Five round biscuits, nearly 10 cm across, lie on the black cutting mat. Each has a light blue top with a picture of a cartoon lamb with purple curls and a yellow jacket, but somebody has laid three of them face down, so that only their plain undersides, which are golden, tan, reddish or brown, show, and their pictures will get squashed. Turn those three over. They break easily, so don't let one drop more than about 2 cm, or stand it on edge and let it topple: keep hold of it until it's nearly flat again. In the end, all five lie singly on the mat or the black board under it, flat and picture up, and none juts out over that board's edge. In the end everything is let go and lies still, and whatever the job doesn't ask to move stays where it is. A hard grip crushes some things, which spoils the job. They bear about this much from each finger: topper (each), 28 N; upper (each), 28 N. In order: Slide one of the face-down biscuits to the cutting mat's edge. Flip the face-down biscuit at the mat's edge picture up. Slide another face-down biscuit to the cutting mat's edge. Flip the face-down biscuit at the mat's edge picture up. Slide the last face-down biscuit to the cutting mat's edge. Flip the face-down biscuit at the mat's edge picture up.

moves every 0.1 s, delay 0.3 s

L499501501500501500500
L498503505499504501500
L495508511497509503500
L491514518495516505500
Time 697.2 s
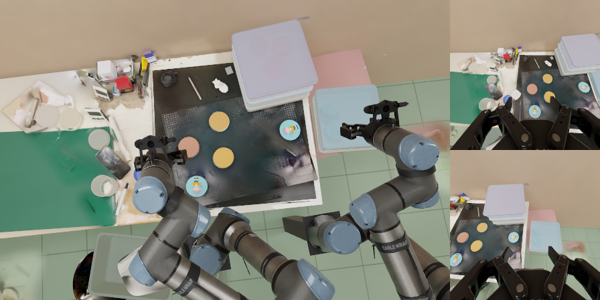C580 R602748316491588546598501518088 L449744292491587548599502515088

L489520527493522507500
L487527535492529509500
L487535544491535511500
L488544551490541513500
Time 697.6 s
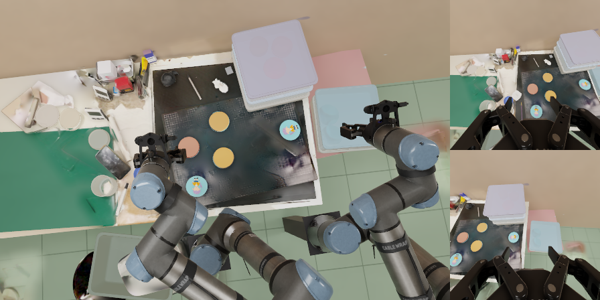C580 R602748316491588546598501518088 L448746294492588546600504509088

L490554559489546514500
L495563565488551514500
L501572569487555515500
L508581572487558515500
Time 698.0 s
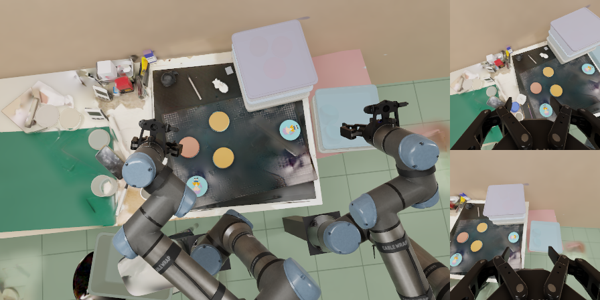C580 R602748316491588546598501518088 L445754304497591541597512481088

L516590573487561515500
L523597573488562514500
L531603570488563513500
L527581552491548510500
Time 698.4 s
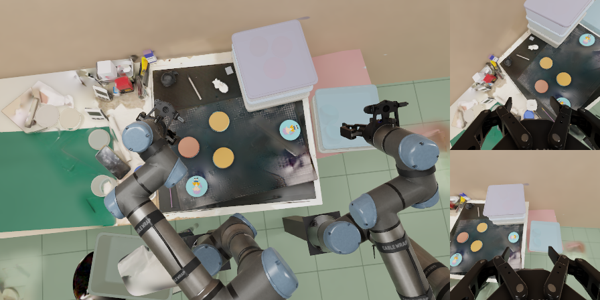C580 R602748316491588546598501518088 L444768317501594533581518444088

L532583548491548509500
L537586544491548508500
L543594543491551508500
L548599540491552508500
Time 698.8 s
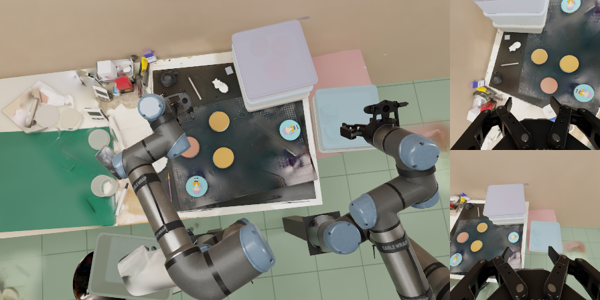C580 R602748316491588546598501518088 L449791335504598521541518410088

L550599535491551508500
L550595528491548507500
L547586522492543506500
L542575516493537505500
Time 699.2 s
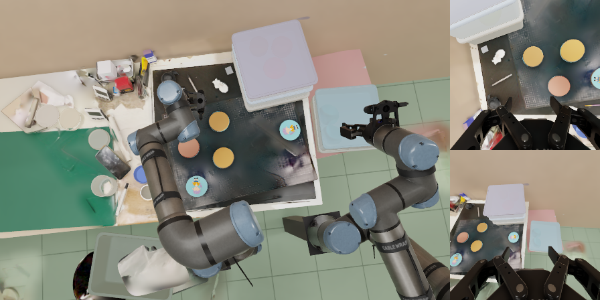C580 R602748316491588546598501518088 L458812345504599512501512401088

L534560511495530503500
L525544507496522502500
L516528504498514501500
L509516502499508501500
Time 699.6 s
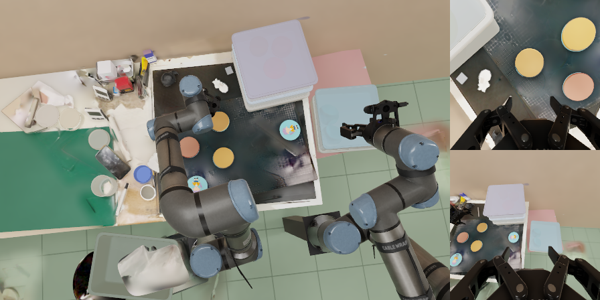C580 R602748316491588546598501518088 L471836352501600503460503409088

L505508501499504501500
L502504501
L501502500
hold
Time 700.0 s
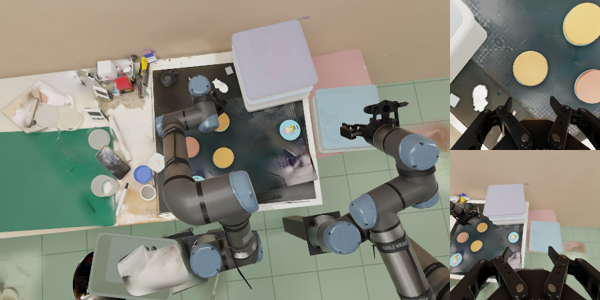C580 R602748316491588546598501518088 L475844354500600500447501415088

hold
hold
hold
hold
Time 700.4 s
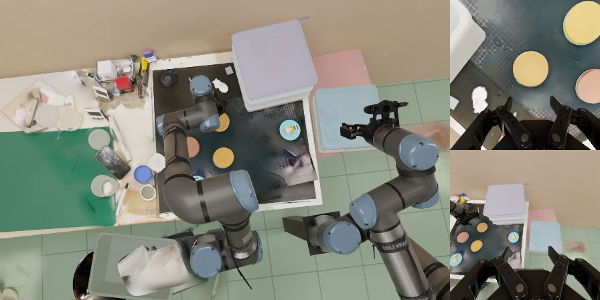C580 R602748316491588546598501518088 L476845354500600500446500416088

R500506499498504504460 L500501500500500500460
R500512498496508509460 L501502499500500500460
R500516498495510511460 L501503498500500500460
R501520497494513514490 L501504498
R501522497493514515460 L501505497501500500460
R501521497493514515463 L501505497501500500460
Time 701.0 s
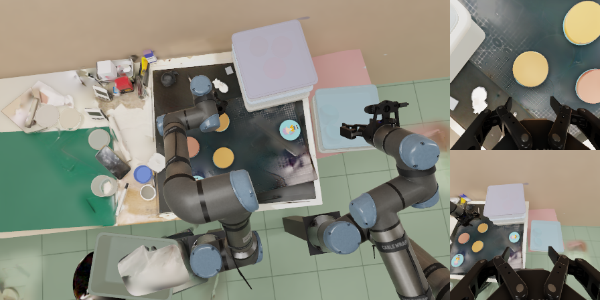C580 R602749316490588545599504515084 L476845354500600500446500416083

R501522497493514515477 L501506498501500500472
R501523497492514515480 L501506498500500500474
R501522497492514514484 L501507499500500500481
R501523497492514514494 L501508499500500499493
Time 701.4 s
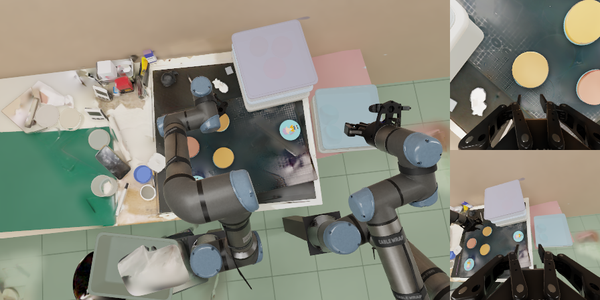C580 R602754315484589542599516504046 L476846353500600500446500416044

R501523496491515514500 L501509499
R500523496491514514500 L500509499
R500523496491514514500 L501508499
R500524497491514514500 L501507498
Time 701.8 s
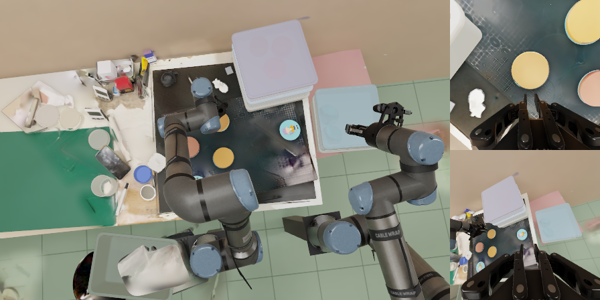C580 R603760315478590538596528491028 L476847353500600500446500416022

R501523497491514513500 L502505498
R501523497491514512500 L507504495
R501522497490513512500 L512502493
R501522497490513512500 L516501490
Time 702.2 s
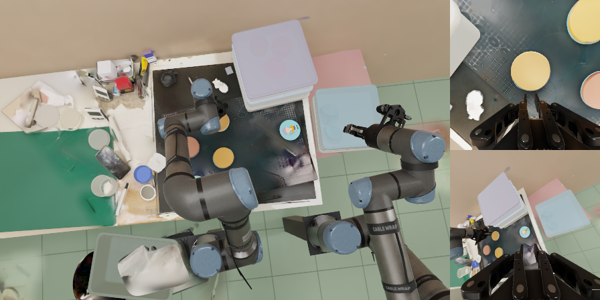C580 R603765314472590534590537478028 L477849353500600500446500416022

R501522497490513512500 L519500488500501500500
R501523497490513512500 L520499487
R501523497490513511500 L521499487
R501523497489513511500 L521499486
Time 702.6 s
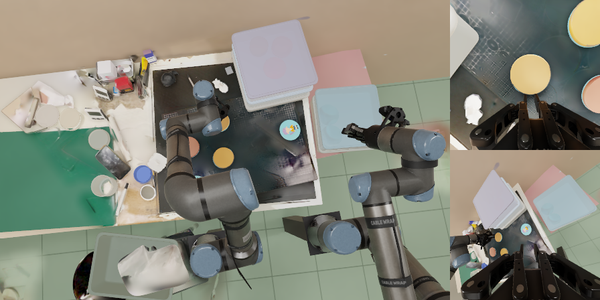C580 R603770313466589531583544465028 L479850351500600500446500416022

R501523497489513511500 L521499486
R501523497489513511500 L521499486500499500500
R501523496489513511500 L520499486
R501523496488513511500 L520499486
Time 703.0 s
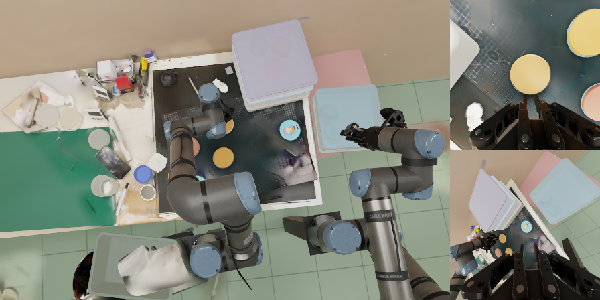C580 R603776312461588527574547452028 L484850348500600500445500417022

R501523497488513510500 L520499486501498500500
R501523497488513510500 L520499486
R501523497488513510500 L520498486501497500500
R500523497488513510500 L520498486
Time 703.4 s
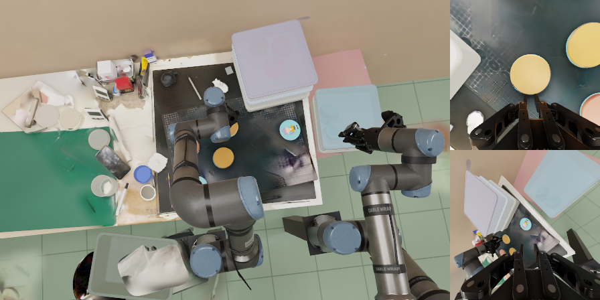C580 R603781311456587524565548442028 L488850345500600500445500416022

R500523497487513510500 L521499485
R500523497487513510500 L521499485500497500500
R501522497487513509500 L521499485
R501522497487513509500 L521499486
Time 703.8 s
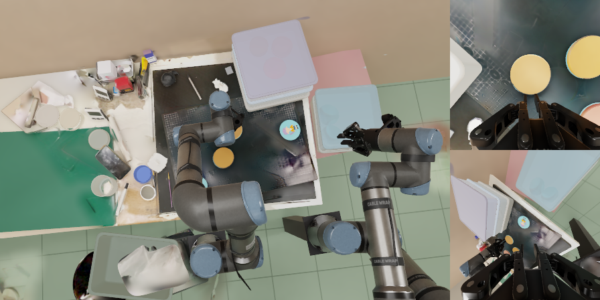C580 R603786311452585520554547430028 L493850342500600500447500415022

R501522497487513509500 L521499486500497500500
R501523497487512509500 L521499486
R501523496486512509500 L521499486
R501523496486512509500 L521499486500497500500
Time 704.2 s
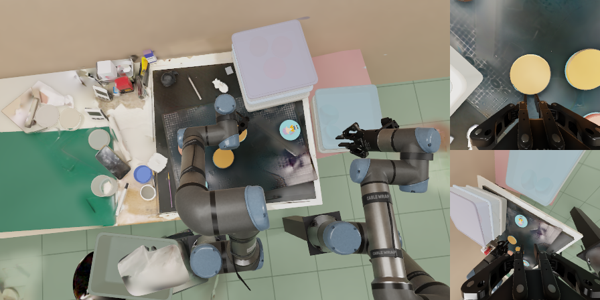C580 R603792310446583516541542419028 L498850338500600500449500414022

R501523496486512509500 L521499486
R501523497485512509500 L521499487500497500500
R501523497485512508500 L521499487500497500500
R501522497485512508500 L521499487501497500500
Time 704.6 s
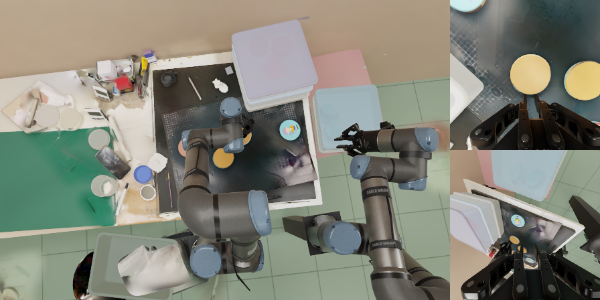C580 R604797309442581512531536412028 L503850335500600500450500413022

R500523497485512508500 L521499487501497500500
R500523497485512508500 L522499487501497500500
R500523497485512508500 L522499487
R501522497484512508500 L522499487500497500500
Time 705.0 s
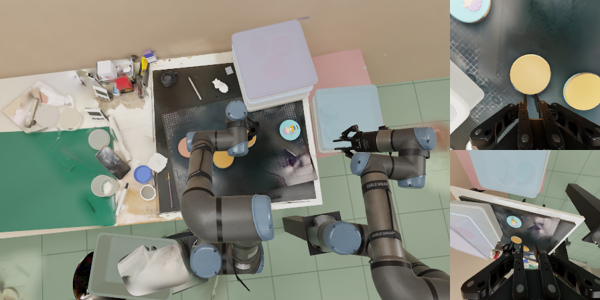C580 R604803308437577508518525405028 L508850332500600500452500412022

R501522497484512508500 L522499487
R501522497483512508500 L521499487500497500500
R501523497483512507500 L521499487500497500500
R501523497483512507500 L522499487500497499500
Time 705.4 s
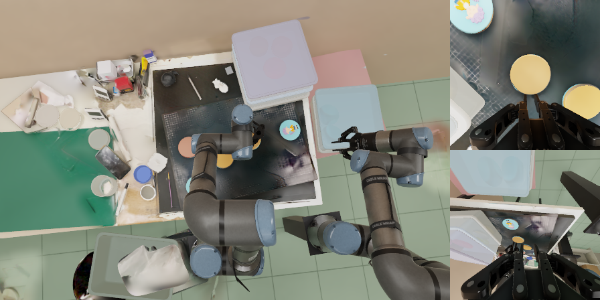C580 R604808307433574505507513401028 L514850329500600500454500411022

R501523497483512507500 L522499487500497499500
R500523497482511507500 L522499487500497499500
R500523497482511507500 L522499488500497500500
R500522497482511507500 L522499488500497500500
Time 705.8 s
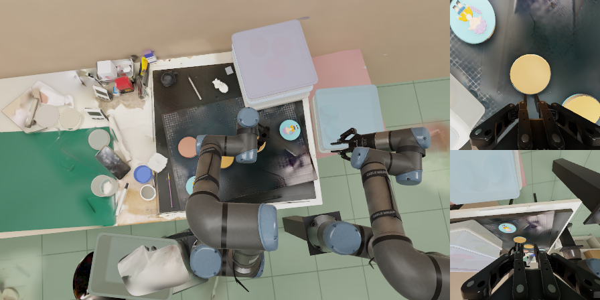C580 R604813307429571502498501400028 L518850326500600500456500410022

R501522497481511507500 L522499488501497500500
R501522497481511507500 L522499488500497500500
R501521497481511507500 L522499488
R500500500500500500500 L500500500500500500500
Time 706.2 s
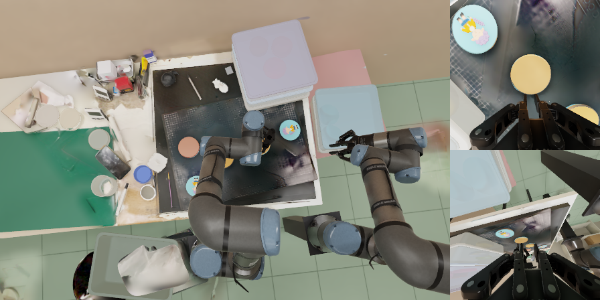C580 R604818306426567498489486402028 L523850323500600500458500409022

R500500500500500500500 L500500500
R500496501503498499500 L493500504
R500498500 L492500504
L494500503
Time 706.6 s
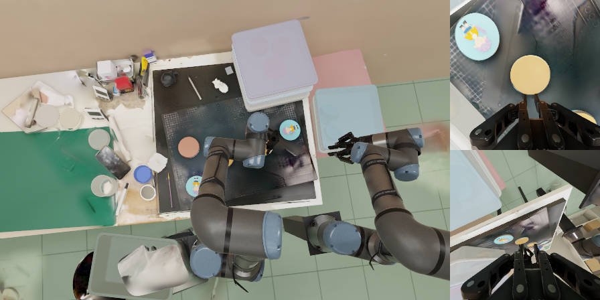C580 R604823305422563495483471406028 L527850322500600500460500408022

L496500502
L498500501
hold
hold
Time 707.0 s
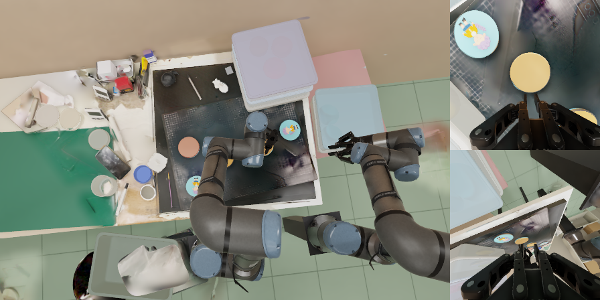C580 R604823305423563496484473405028 L526850322500600500459500409022

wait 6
R500505501496503502500 L501501500
R500511500491506503500 L503502500
R500517500486509505500 L508502497
R500521499482510506500 L513502495
R500522498480511507500 L517501492
R500523498478511507500 L519501490500499500500
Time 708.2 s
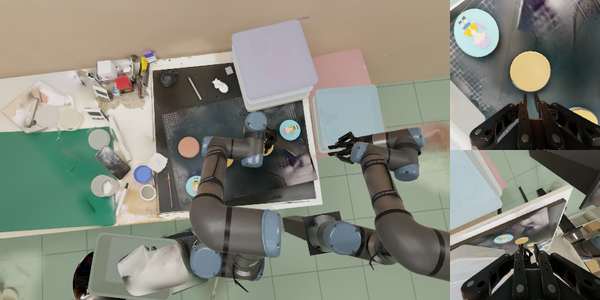C580 R604823305422562495482471406028 L525850323500600500459500409022

R501523497477511507500 L521501489500498500500
R501524497476511507500 L521501488
R501524497476511507500 L522500488500497500500
R501524497475511507500 L522500488
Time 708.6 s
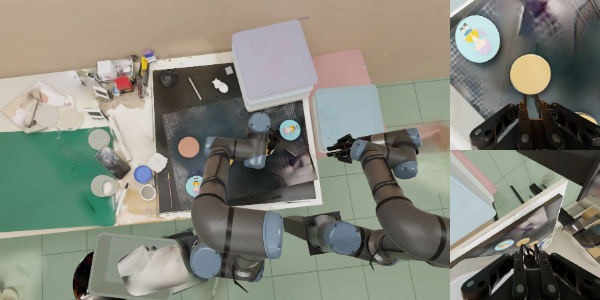C580 R604828305419558493477458412028 L528850322500600500459500409022

R500524497474511507500 L522500488
R500524497474511507500 L522499489500497500500
R500524497473511507500 L522499489
R500523497472511507500 L522499489
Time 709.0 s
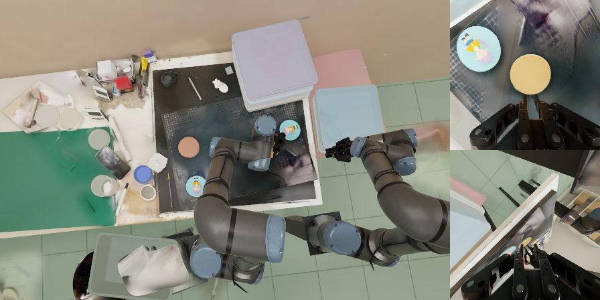C580 R604833305415552490472440425028 L533850319500600500461500408022

R501523497471511507500 L522499489500497500500
R501523498469511507500 L522499489
R501523498468510507500 L522500489500497500500
R500523498468510507500 L522500489
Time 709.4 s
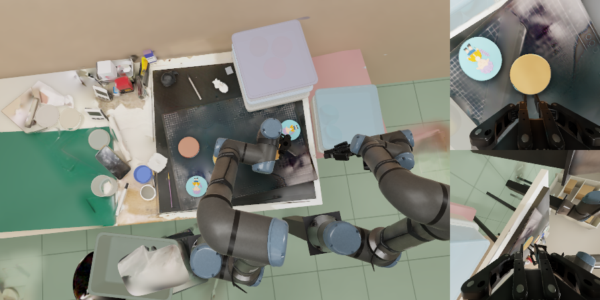C580 R604840304411543487470422445028 L539850316500600500463500407022

R500522498468509507500 L522500489500497500500
R500521498468509506500 L522500490
R500516498475507505500 L522500490499497500500
R500511499483505503500 L521500490
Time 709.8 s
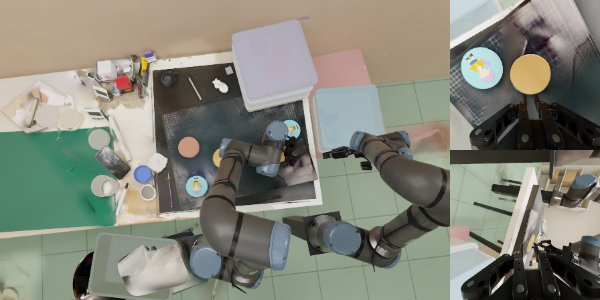C580 R604844303408536484471410467028 L544850314500600501465501406022

R500507499490503502500 L522501490499497500500
R500504499495501501500 L521501489
R500500500500500500500 L500500500500500500500
R500500500500500500500
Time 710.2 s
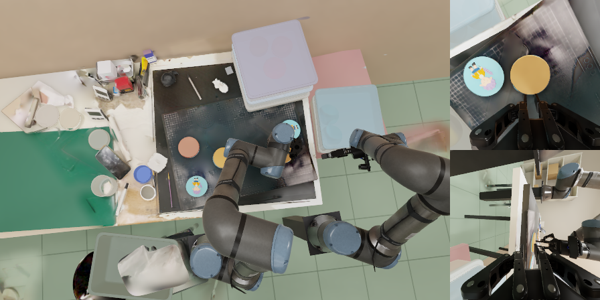C580 R604849303405528483473404492028 L549850312500600501468501405022

L492501503
L487501505
L488501504
L491500503
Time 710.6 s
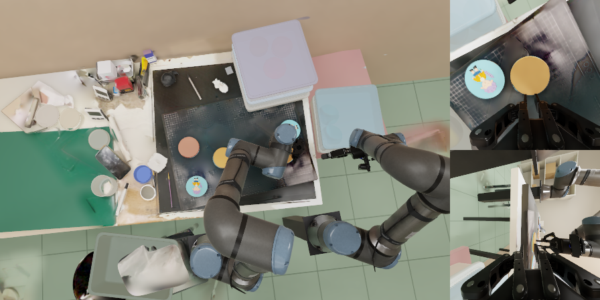C580 R604849303405527483474404494028 L551850312500600501468501405022

L494500501
L497499500
hold
hold
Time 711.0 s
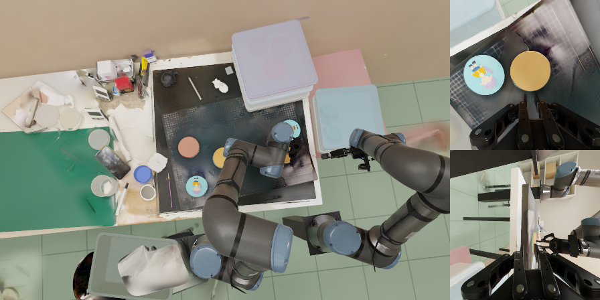C580 R604849303405527483474404494028 L548850313500600501468501405022

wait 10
R500501500 L501503501
R500502500 L502506501
R501504500 L505506500
R501505500499500500500 L507505499
R501506499 L512503497
R501506499 L516501496
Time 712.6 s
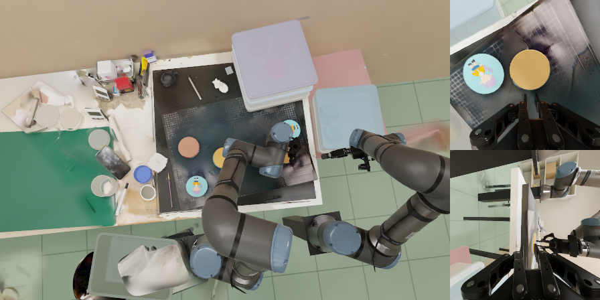C580 R604849303405527483474404494028 L548850313500600501468501405022

R501506499499501501500 L519500494
R501505499 L521500493499499500500
R501504500 L522500492
R501503500 L522501492
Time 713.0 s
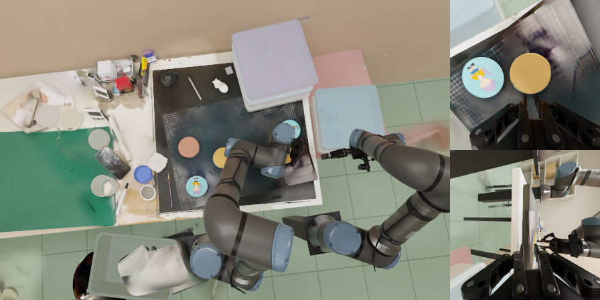C580 R604850303405527483474404495028 L550851312500600501468501405022

L522501492
L522501492500499500500
L522501492500498500500
L522501492
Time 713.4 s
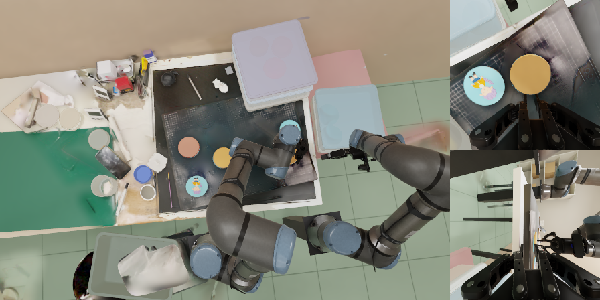C580 R604851303405526483474403495028 L555851311500600500468500405022

L522500492500497500500
L522500492
L522500492
L521501492500497500500
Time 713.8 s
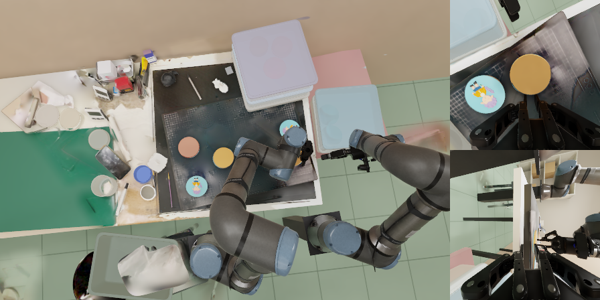C580 R605852303405526483475403495028 L560851309500600500469500405022

L516501493
L515501494
L514501494500498500500
L514500495
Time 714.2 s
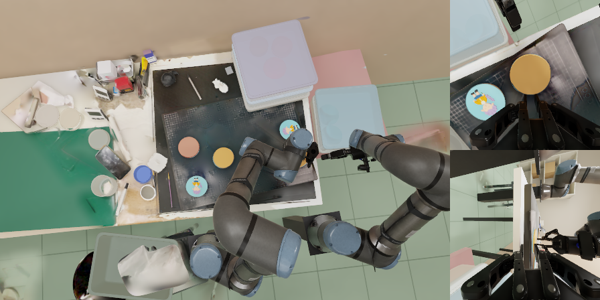C580 R605852303405526484475403495028 L565851307500600500471500404022

L514500495500498500500
L513500495
L512501496500498500500
L511501496
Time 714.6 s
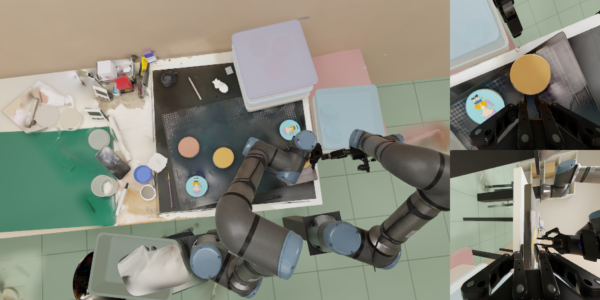C580 R605852303405526484475403495028 L568851306500600500473500404022

L510501496500498500500
L510501497
L509500497500498500500
L508500497
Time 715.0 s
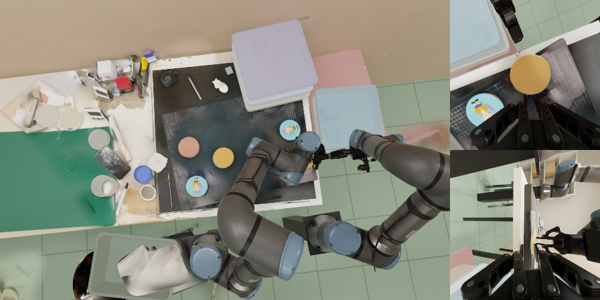C580 R605852303405526484475403495028 L571851305500600500475500403022

L507500497
L507501498500498500500
L506501498
L505501499
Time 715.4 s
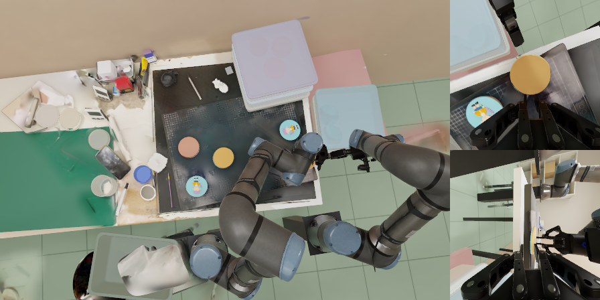C580 R605852303405526484475403495028 L574851304500600500476500403022

L505501499
L504501499
L504500498
L504500498499499500500
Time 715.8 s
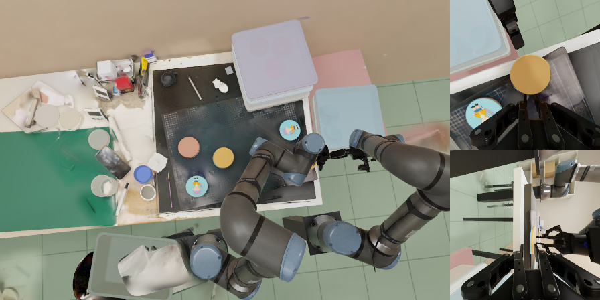C580 R605852303405526484475403495028 L575851304500600501477500403022

L505500498
L505501499
L505501499
L505501499
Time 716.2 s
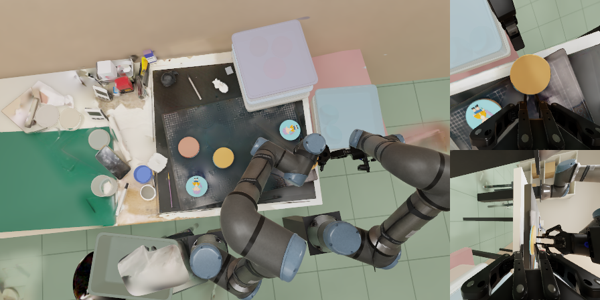C580 R605852303405526484475403495028 L576851303500600501478500403022

L505501498500499499500
L504501498
L503500499
L502501499
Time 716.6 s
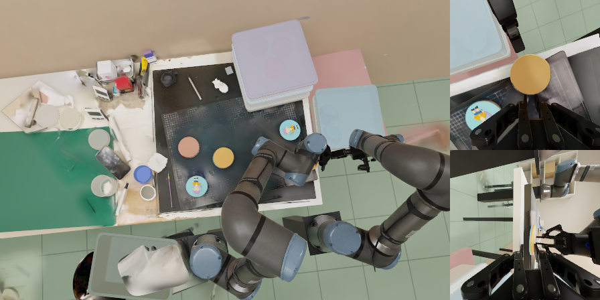C580 R605852303405526484475403495028 L577851303500600500478500402022

hold
hold
hold
hold
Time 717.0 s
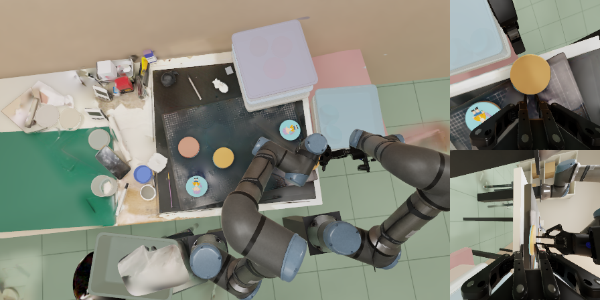C580 R605852303405526484475403495028 L578851303500600500479500402022

hold
R494500499 L500500498500494501528
R489500498499499500500 L500500495500489501528
R484500498 L499500493500484501528
R480500497 L499499491500480500528
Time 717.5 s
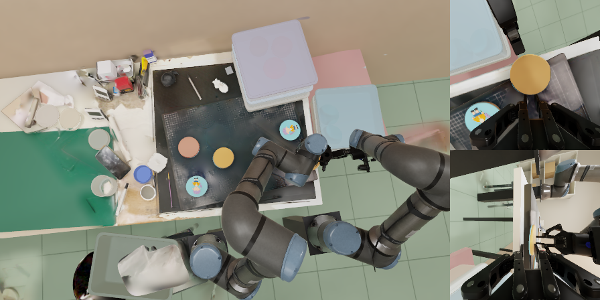C580 R605852303405526483475403495028 L578851303500600500479500402022

R479500497 L499500490500479500518
R479500497 L499500490501478500500
R482500498 L499500490501477500500
R485500498 L499500490501477500500
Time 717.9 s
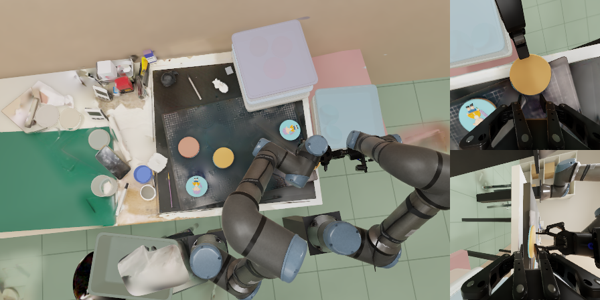C580 R601852302405526483475403496028 L578852301500600500491500400048

R490495499 L499500493500482500500
R494490500 L500499495500488500500
R495485500 L500499498500493500500
R495482500 L500498499500497500500
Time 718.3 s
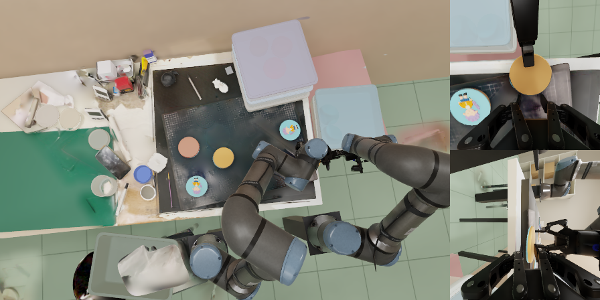C580 R597852301405526482475403496028 L578852299500600500507500400050

R493481499
R490482498
R488486498
R486490498
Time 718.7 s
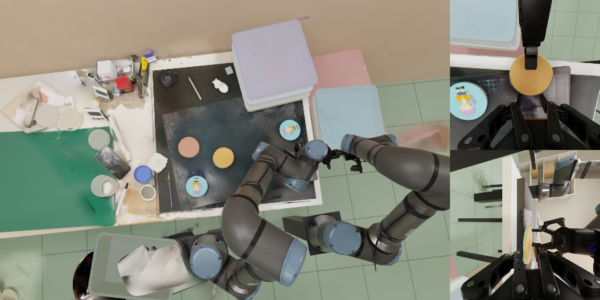C580 R595849301405526482475403496028 L578852297500600500517500402050

R489494499 L495498499
R492496499 L489497498
R495496499500500500483 L486493498
R496495500500500500483 L483490498
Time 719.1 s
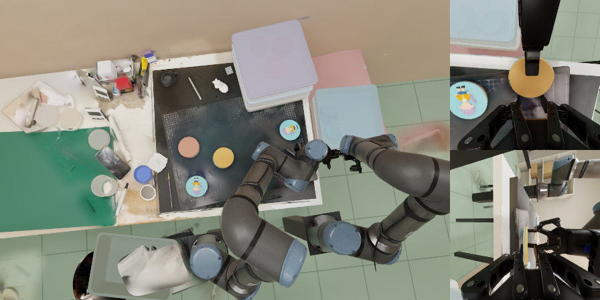C580 R593845301405526482475403496028 L577852297500600500518500402050

R497494500500500500483 L484487498500500500471
R497492500 L484485498500500500471
R496489500505499498491 L482488499500500500471
R495486499509498495500 L480492499500499500490
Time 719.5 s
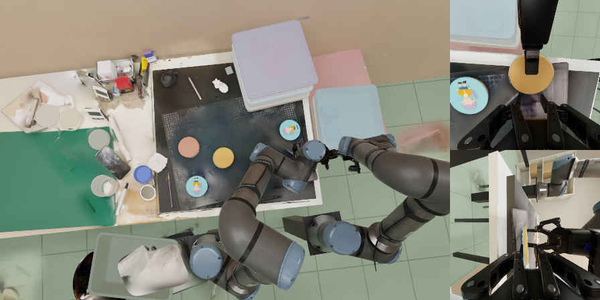C580 R591844300405526482475403496024 L575850297500600500518500402050

R494483499516496493500 L478495500500499500482
R493481499521494491500 L477498500500498500500
R493481499526492492500 L476499500
R494483499528490493500 L476500501
